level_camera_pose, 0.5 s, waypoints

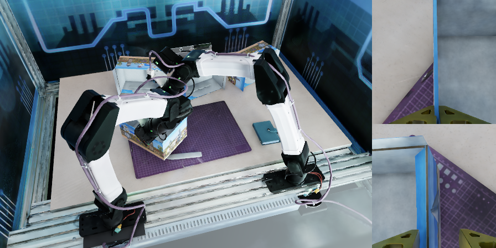R -100 722 785, -48 85 19, 56 14 82, 28. L -159 742 649, -55 75 38, 57 0 82, 2. Camera 856, 0 73 68, 100 1 0
R475681446452585519556514582028 L460686412445575538557500582002

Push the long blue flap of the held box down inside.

R474685445452585519556514582009 L460685412445574538557499582000
